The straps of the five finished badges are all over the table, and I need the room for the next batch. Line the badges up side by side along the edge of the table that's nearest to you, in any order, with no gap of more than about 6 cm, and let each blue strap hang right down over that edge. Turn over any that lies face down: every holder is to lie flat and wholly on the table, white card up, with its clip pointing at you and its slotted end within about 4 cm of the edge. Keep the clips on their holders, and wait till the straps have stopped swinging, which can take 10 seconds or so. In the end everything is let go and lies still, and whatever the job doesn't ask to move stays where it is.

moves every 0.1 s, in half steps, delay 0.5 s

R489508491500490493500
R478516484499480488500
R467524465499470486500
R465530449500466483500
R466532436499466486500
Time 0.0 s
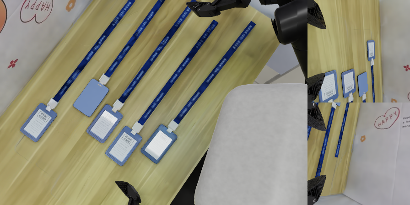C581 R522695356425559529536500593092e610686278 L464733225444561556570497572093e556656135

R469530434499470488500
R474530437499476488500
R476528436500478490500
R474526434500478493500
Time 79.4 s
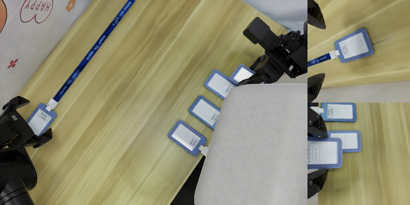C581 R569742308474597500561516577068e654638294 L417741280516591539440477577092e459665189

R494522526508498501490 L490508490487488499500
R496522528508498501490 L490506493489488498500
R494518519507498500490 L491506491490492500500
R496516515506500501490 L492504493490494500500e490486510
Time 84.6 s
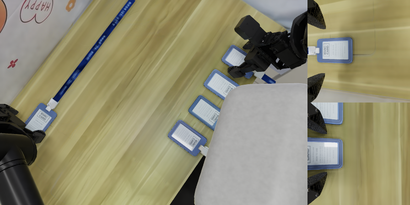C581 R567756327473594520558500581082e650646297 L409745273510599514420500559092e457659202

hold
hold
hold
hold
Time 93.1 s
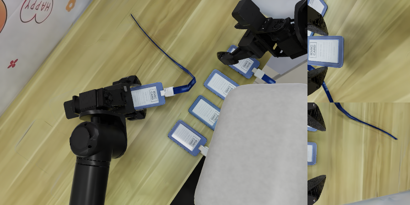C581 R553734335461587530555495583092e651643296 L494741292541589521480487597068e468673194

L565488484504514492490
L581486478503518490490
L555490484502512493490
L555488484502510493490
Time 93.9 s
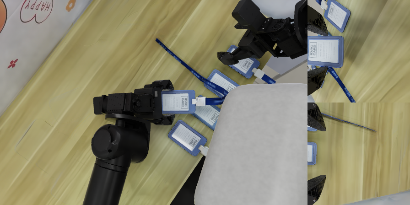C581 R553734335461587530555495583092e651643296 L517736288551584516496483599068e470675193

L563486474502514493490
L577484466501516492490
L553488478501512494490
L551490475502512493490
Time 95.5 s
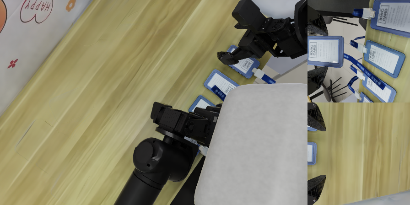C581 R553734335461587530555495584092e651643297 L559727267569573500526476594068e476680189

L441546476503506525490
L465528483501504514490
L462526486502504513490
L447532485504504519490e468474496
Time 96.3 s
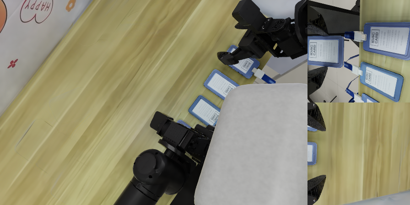C581 R553734334461587530555495583092e651642297 L553735253558581491542479588068e471676186

L431530481503504520490
L458518484499504513490e476476501
L453516487501504514490e475474506
L439516485501506519490
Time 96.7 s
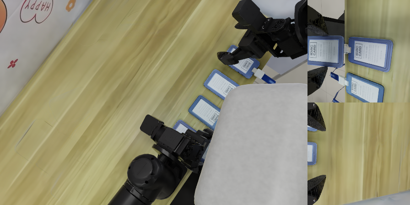C581 R553734334461587530555495583092e651642297 L543741251547588492546483587068e466672185

L431518481500506520490
L455512486498504514490
L463514490498504511490
L463516490499504513490e485480506
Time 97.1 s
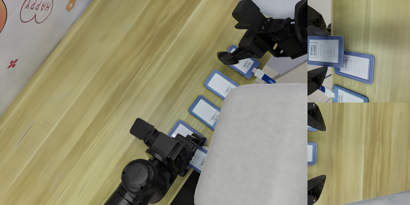C581 R553734334461587530555495583092e651642297 L531746248536593492551488585068e462667183

L460516490498502511490e481478509
L469512491499502508490
L476510491499502508490
L480510493498502507490
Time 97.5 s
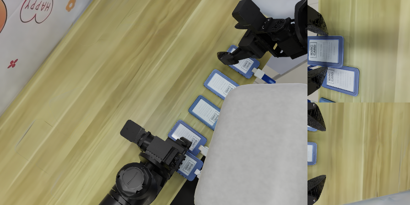C581 R553734334461587530555495583092e651642297 L521749245525596491554493584068e458664182

L488508494
L493510498e489486513
L499510498e489486515
L496512498
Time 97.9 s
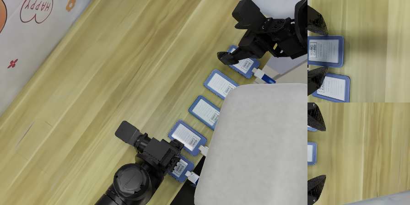C581 R553734334461587530555495583092e651642297 L513751244517598491556498583068e456661183

L499512498
L499512498501502502490
Re500496510 L502510499
Re500496510 L502508496500500500515
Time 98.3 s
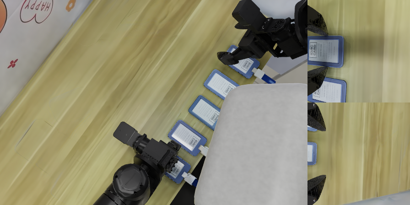C581 R553734334461587530555495583092e651642297 L511753243515598490556500583068e455660184

L503504498499500498515e497494510
L503504498497500500513e495494511
L499502498498500501506
hold
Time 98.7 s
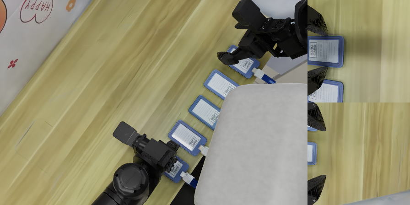C581 R553734335461587530555495583092e651642297 L511755244514599491557500582068e455659185

hold
hold
hold
hold
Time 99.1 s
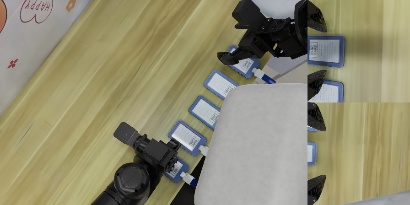C581 R553734334461587530555495584092e651642298 L511755243514598490557500582082e454658186

hold
hold
hold
hold
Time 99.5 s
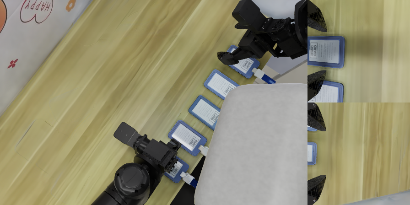C581 R553734335461587530555495583092e651642298 L511756243514598490557500582082e454659186

hold
hold
hold
hold
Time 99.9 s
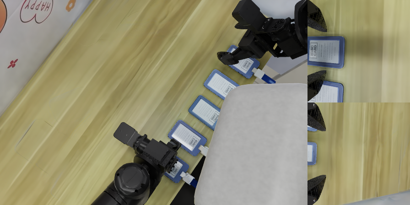C581 R553734334461587530555495583092e651641298 L511756243514598490557500582082e454658186

hold
hold
hold
hold
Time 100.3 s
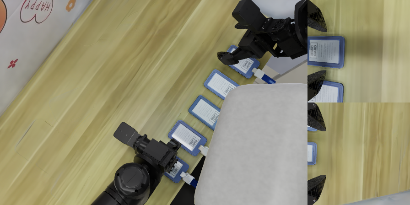C581 R553734334461587530555495583092e651641298 L511756243514598490557500582082e454658186

hold
hold
hold
hold
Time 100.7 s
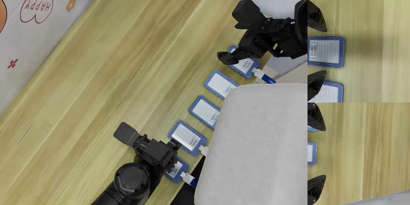C581 R553734334461587530555495583092e651641298 L511756243514598490557500582082e454658186

hold
hold
hold
L493474500
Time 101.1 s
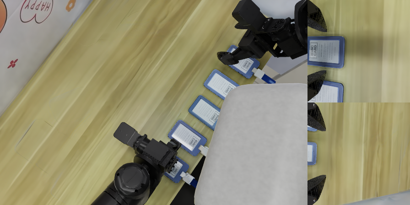C581 R553734334461587530555495583092e651641298 L511756243514598490557500582082e454658186

L484446502503502500500
L458444506507502502500
L438456506506504505500
L435470506505504506500
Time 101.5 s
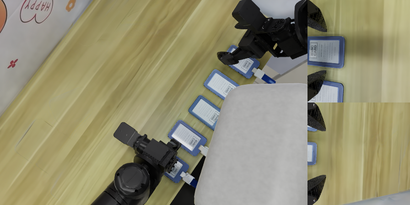C581 R553734334461587530555495583092e651641298 L511756243514598490557500582082e454658186

L435472513504506505510
L439474515501506504510
L438478520501504504508
L455486513500504503500e485470511
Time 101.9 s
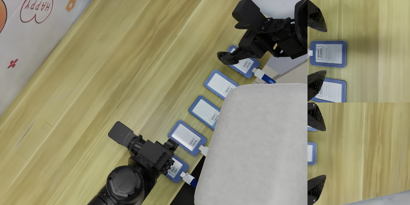C581 R553734334461587530555495583092e651641298 L508748243514599491558499582082e452654183

L455470516501506502500e483460510
L450450519500512500500
L461462518502506499500
L477486512
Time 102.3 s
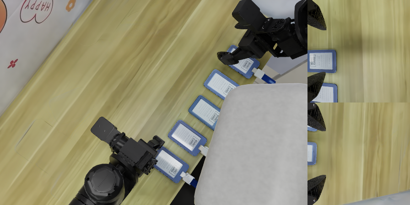C581 R553734334461587530555495583092e651641298 L495742245511599492562499578090e448647181

L494500499
L496502498
L496502498
L496502498
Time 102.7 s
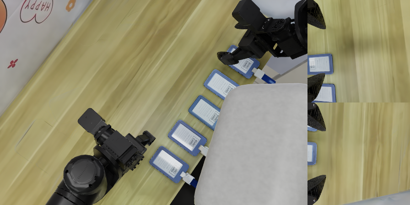C581 R553734334461587530555495583092e651641298 L488735248511599492566499575092e445640183

L497500500
hold
hold
hold
hold
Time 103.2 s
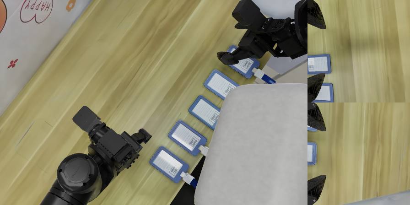C581 R553734334461587530555495583092e651641298 L486734249511599492566498575092e445639183

hold
hold
hold
hold
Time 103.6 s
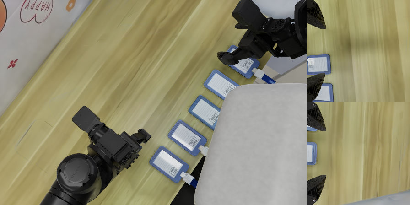C581 R553734334461587530555495583092e651641298 L486734249511599492566498575092e445639183

hold
hold
hold
hold
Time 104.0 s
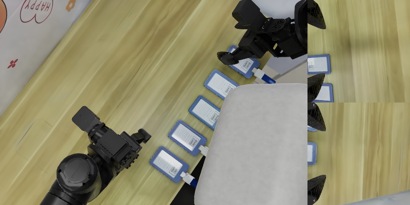C581 R553734334461587530555495583092e651641298 L486734249511599492566498575092e445639183

hold
hold
hold
hold
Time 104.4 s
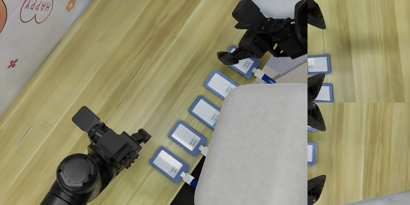C581 R553734334461587530555495583092e651641298 L486734249511599492566498575092e445639183

hold
hold
hold
hold
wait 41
done
